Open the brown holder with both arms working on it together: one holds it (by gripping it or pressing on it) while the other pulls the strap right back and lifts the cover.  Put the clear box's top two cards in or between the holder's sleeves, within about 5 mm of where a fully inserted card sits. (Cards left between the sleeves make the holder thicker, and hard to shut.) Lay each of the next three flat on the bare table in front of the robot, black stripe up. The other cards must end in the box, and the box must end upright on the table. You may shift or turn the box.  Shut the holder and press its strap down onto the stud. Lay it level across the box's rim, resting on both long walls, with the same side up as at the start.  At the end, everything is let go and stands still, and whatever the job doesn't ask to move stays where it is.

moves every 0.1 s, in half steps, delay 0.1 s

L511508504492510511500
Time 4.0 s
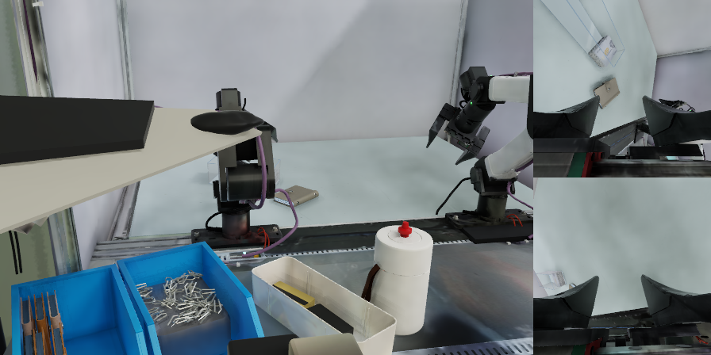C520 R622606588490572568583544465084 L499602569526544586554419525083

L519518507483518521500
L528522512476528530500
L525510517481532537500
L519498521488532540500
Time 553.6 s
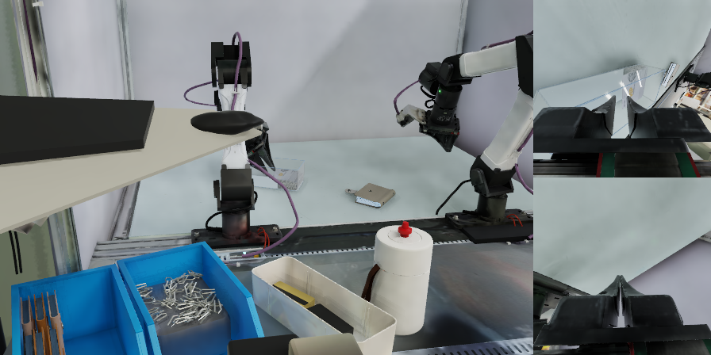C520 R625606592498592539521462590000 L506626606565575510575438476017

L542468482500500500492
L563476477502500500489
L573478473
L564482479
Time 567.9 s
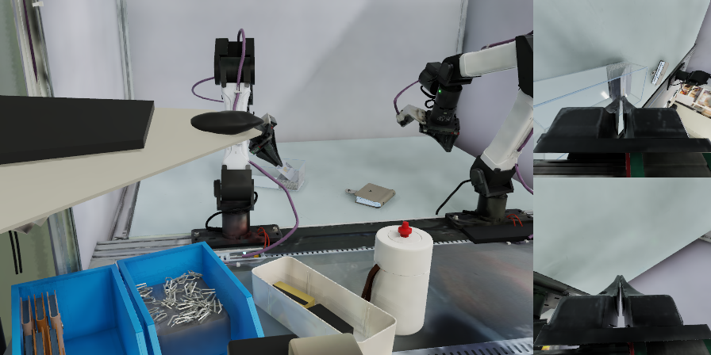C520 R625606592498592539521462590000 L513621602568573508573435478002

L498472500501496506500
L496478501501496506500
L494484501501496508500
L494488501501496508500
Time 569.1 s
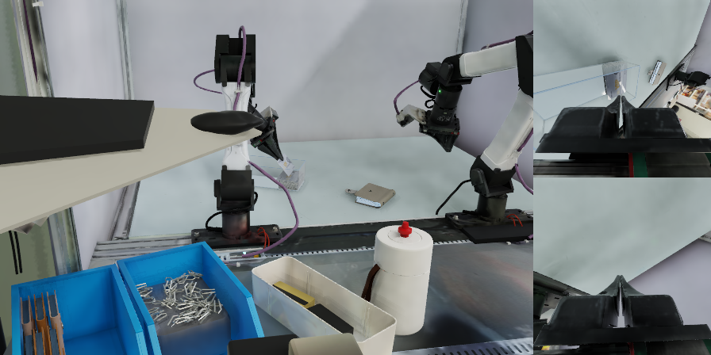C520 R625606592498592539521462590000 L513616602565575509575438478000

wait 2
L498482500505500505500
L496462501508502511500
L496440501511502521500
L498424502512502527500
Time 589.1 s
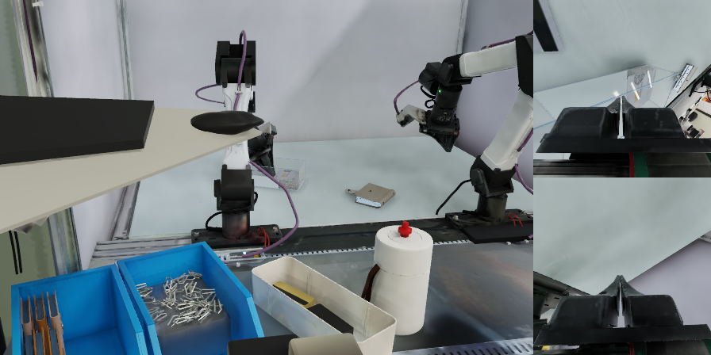C520 R625606592498592539521462590000 L508631605555582512582449473000

L512496496490488497500
L510496497490486499500
L508496499492488499500
L506496499492492499500
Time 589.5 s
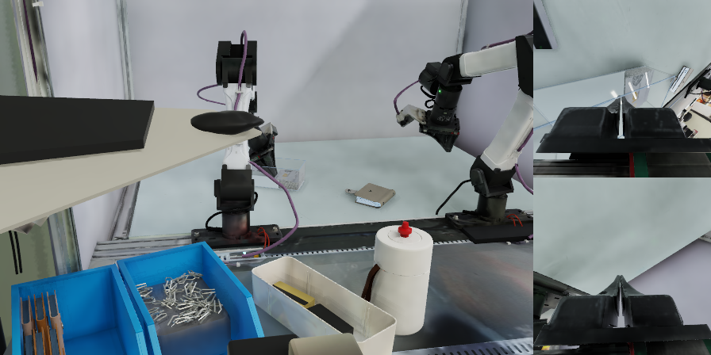C520 R625606592498592539521462590000 L510630604555582511582448477000

L504496499494494499500
L502496500496494501500
L502496500496494501500
L502498500496494501500
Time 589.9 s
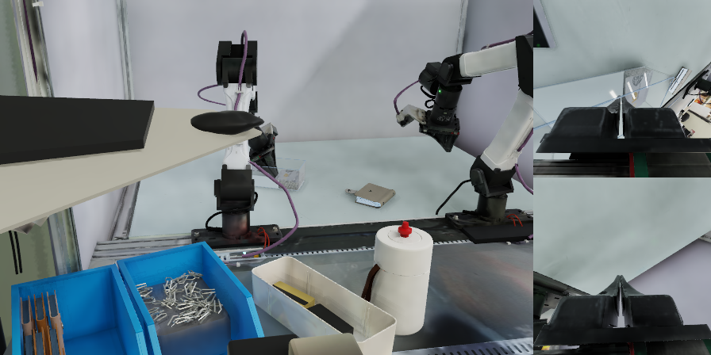C520 R625606592498592539521462590000 L510630604555583511582448478000

hold
hold
hold
hold
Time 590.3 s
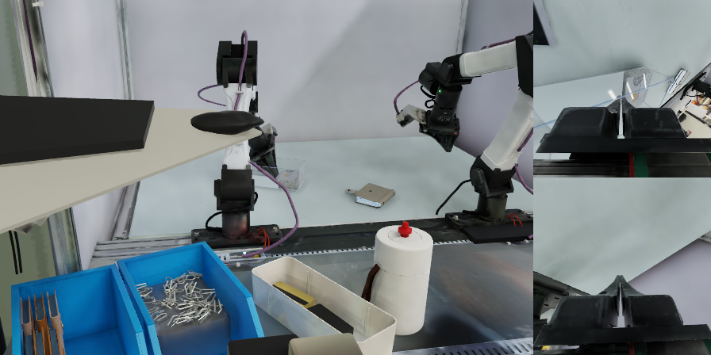C520 R625606592498592539521462590000 L510630604555583511583447481000

L488498504500498500500
L477498505500494500500
L473498508500494500500
L475498508500494500500
L481482507508506499500
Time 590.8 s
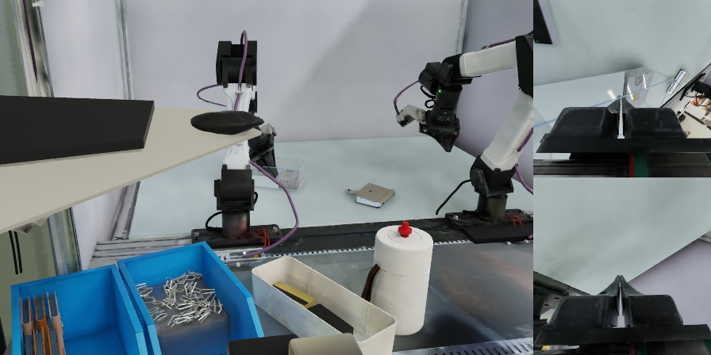C520 R625606592498592539521462590000 L509630604555583512583447482000

L489466506514518500500
L506456501511518494500
L520444499510514486500
L547448491505510479500
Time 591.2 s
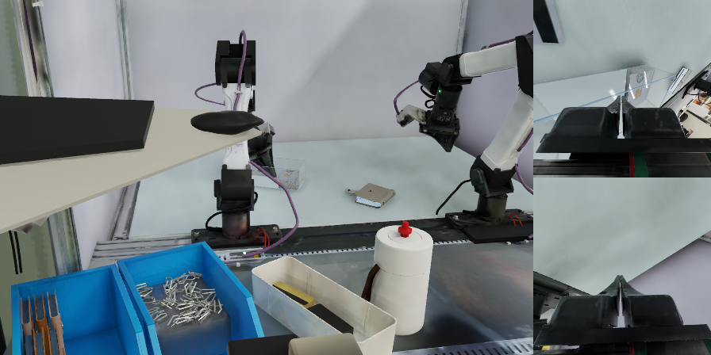C520 R625606592498592539521462590000 L508629604555583511583448480000

L564452484504506473500
L567456486504506475500
L564466484505504479500
L553474490506502485500
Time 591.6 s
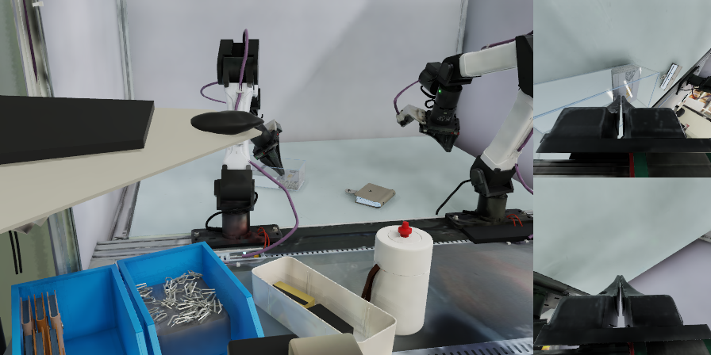C520 R625606592498592539521462590000 L515626602560579508579443478000

L546480493506500487500
L542480496506500489500
L531478502508498489500
L525480502509500491500
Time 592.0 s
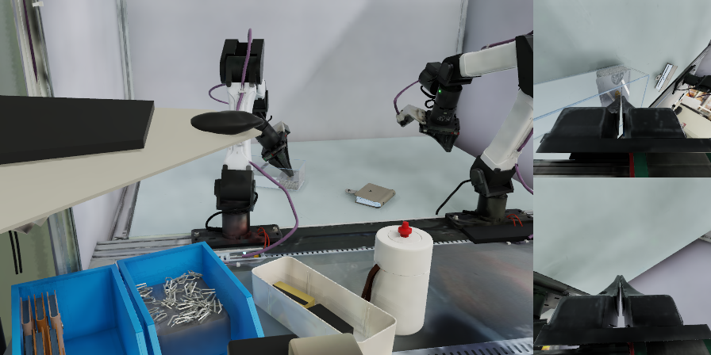C520 R625606592498592539521462590000 L521627600562578507578441478000

L521484503509500491500
L523488503509500491500
L520488501507502491500
L516492502507502493500
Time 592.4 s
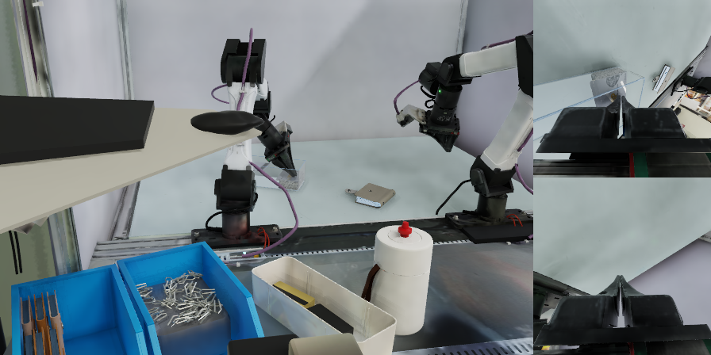C520 R625606592498592539521462590000 L523627600562578508577440479000

L512496500507502493500
L510498501507502493500
L508500501507502495500
L506498501505502495500
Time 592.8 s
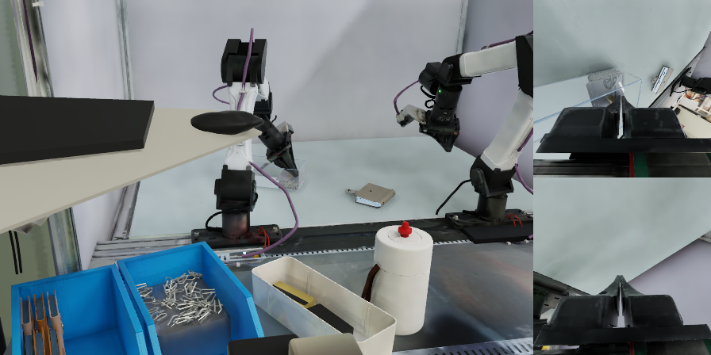C520 R625606592498592539521462590000 L524627600564577509576439479000

L504498501506502497500
L504498499506502497500
L504498499506504497500
L504498499506504497500
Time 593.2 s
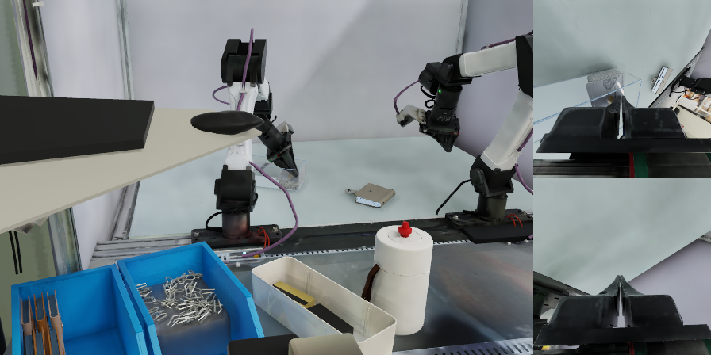C520 R625606592498592539521462590000 L524627600564576509576439479000

L502498500506504497500
hold
hold
hold
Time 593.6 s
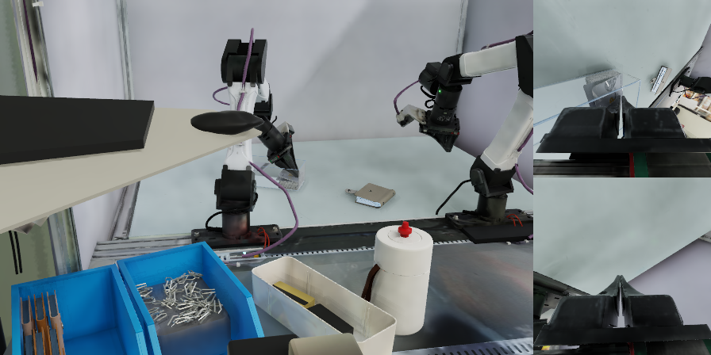C520 R625606592498592539521462590000 L525627599565575510575438478000

hold
hold
L494498503500498502500
L493498505
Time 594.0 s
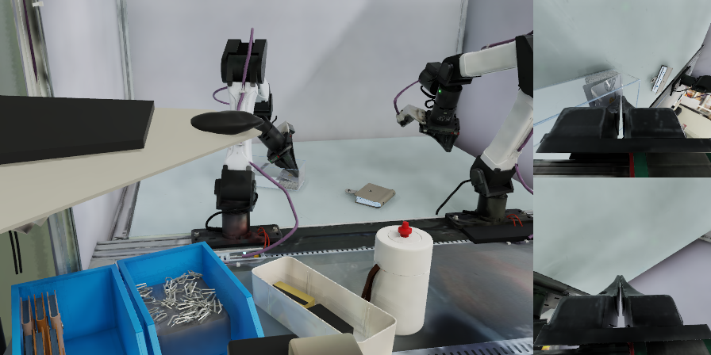C520 R625606592498592539521462590000 L525627599565575510575438476000

L489498506
L487498506500494500500
L485498508500494500500
L483498509500494500500
L481498509498492500500
L479498509498492500500
L483498509498494502500
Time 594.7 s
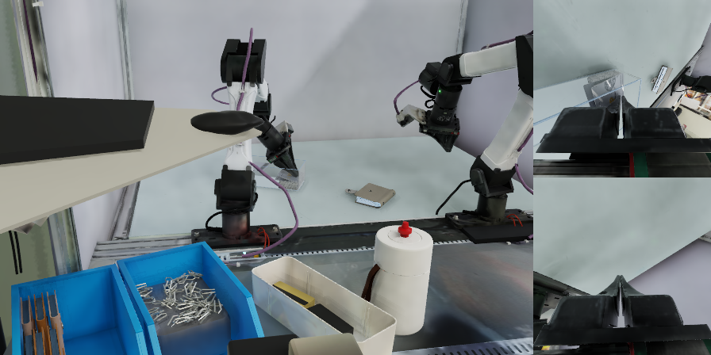C520 R625606592498592539521462590000 L524627600565575511575438476000

L487498506498494502500
L489498506
L491498505
L491498505
L489498506
L491498505
L490498503
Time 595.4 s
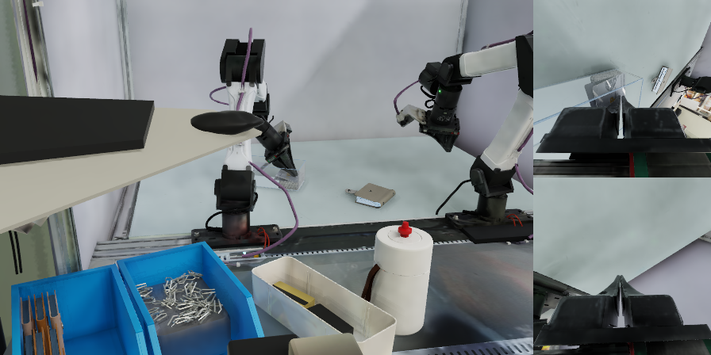C520 R625606592498592539521462590000 L523627600565575511575438477000

L494498503
L496498503
hold
hold
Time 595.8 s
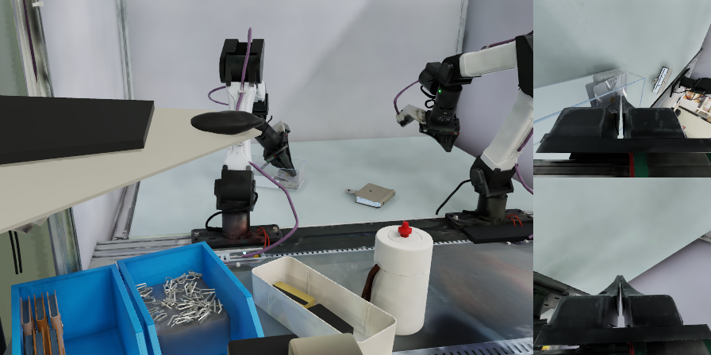C520 R625606592498592539521462590000 L522627601565575512576438478000

L502492500500504500500
L505486495500508500500
L506480497502508498500
L506474497502508498500
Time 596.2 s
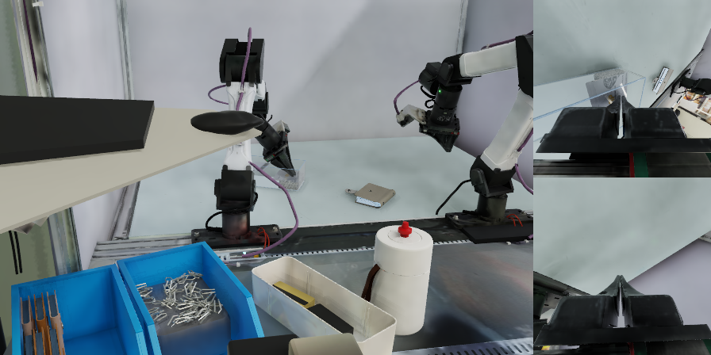C520 R625606592498592539521462590000 L522626600564576511577439479000

L502474500503508495500
L496472503503506495500
L469476511507506503500
L444480518510506511500
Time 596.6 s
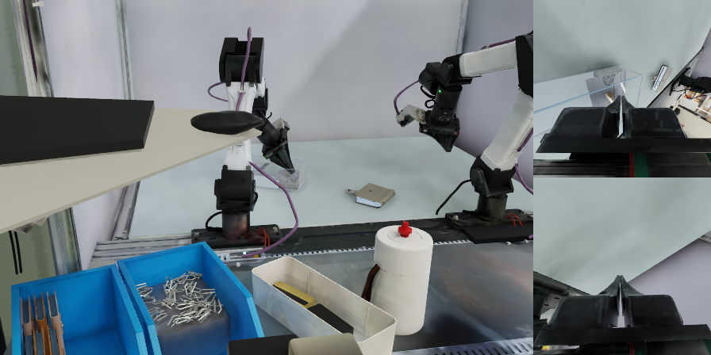C520 R625606592498592539521462590000 L521624601563577510577440479000

L429490523511506517500
L432502520511508519500
L447512512506510515500
L464524505503510510500
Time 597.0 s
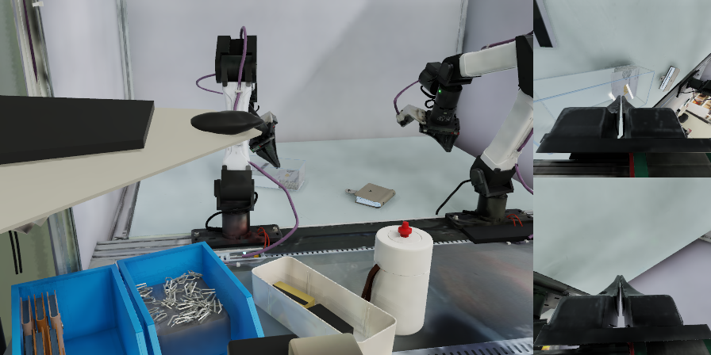C520 R625606592498592539521462590000 L510622605556581514582447477000

L476532503501510504500
L484536502498508500500
L494540501498508498500
L502540500497506496500
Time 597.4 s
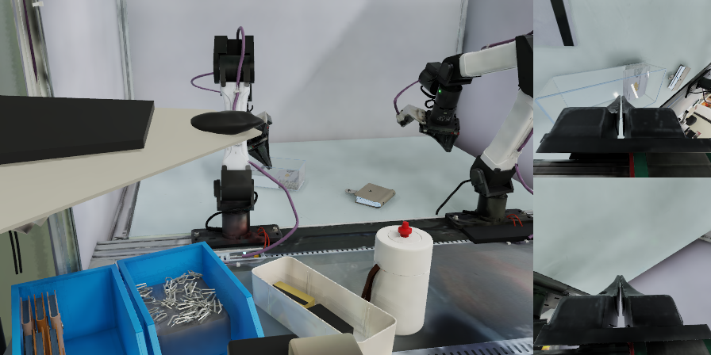C520 R625606592498592539521462590000 L504623606553584515584451475000

L506538501499506496500
L506538501499506496500
L508542499499506496500
L512544496497506494500
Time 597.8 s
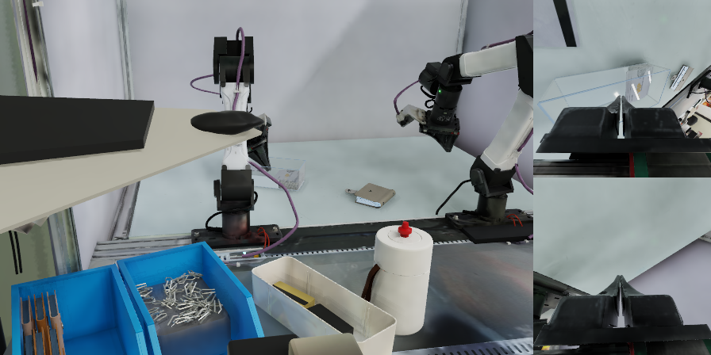C520 R625606592498592539521462590000 L504625606553584515584452474000

L513542494497506494500
L515542492497506494500
L515538490495506495500
L515534490495506495500
